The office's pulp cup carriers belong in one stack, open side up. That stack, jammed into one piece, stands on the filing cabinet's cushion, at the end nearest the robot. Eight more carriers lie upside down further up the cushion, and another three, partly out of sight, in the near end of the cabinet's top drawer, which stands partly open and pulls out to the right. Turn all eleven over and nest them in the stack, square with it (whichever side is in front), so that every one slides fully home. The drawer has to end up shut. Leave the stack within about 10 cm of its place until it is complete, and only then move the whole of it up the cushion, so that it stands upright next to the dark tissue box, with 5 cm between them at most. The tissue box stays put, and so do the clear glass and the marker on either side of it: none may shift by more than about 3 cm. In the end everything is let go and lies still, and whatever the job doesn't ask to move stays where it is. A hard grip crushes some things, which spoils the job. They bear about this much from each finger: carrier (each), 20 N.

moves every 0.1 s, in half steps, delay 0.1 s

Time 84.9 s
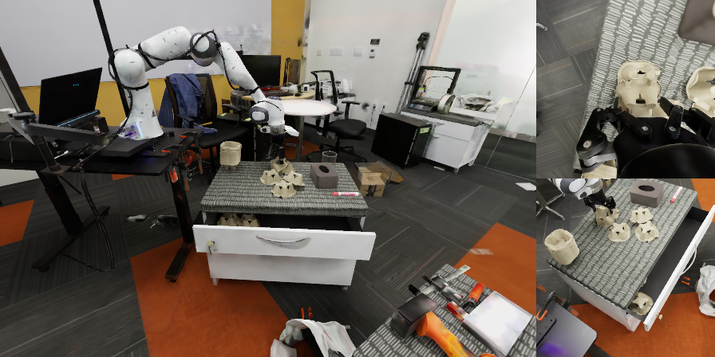C528 R516637554509600501525498403088e422497569

hold
hold
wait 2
R500502500500500500482
R500500500498500499482
R500500500498500499485
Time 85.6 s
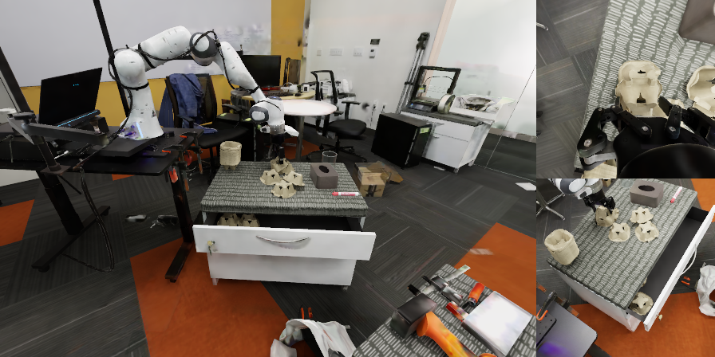C528 R516637554509600501525499403076e422497569

R500500500498500499494
R500504500
R500504500
hold
hold
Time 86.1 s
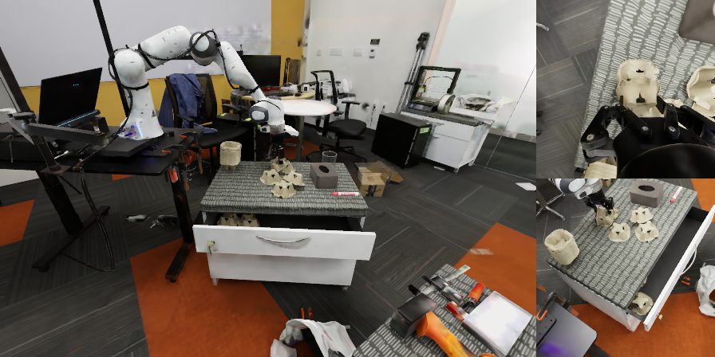C528 R516636555509600501525499403071e422496569

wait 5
R502504497
R500504496
R500504496
R500504496
R500504496
R500504496
R505500496
R508494495
R503486495
R500478496
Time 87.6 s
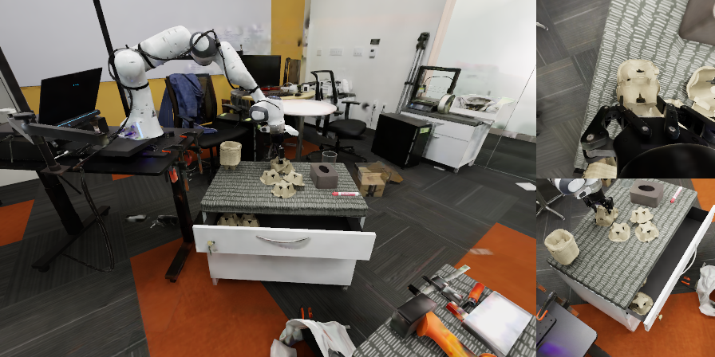C528 R516636555510600501525498403071e422496570

R497466498
R491454499
R486438504514492492500
R484424507526484483500
R472406512538476476500
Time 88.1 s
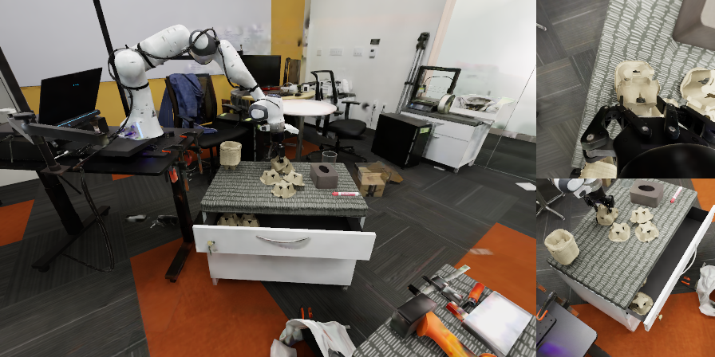C528 R517633553514599502528498404071e421491566

R460388513544472473500
R445376514547470472500
R434370517545468471500
R423374520544468468500
R416380520543468467500
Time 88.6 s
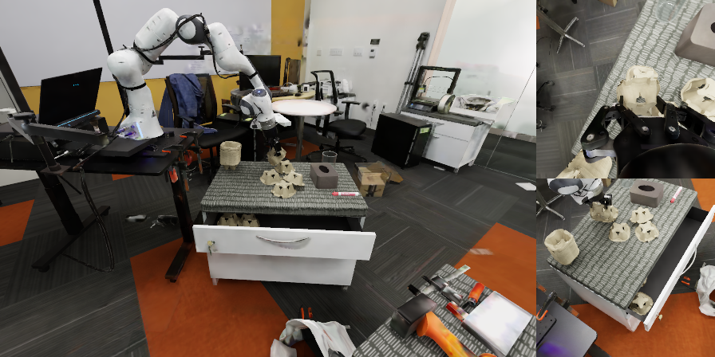C528 R509619555528591531545516412071e418476546

R435408515529476475500e441420412
R459434511516484484500e458446457
R481454517510490492500
R494464526508494495500
R500468523506496497500
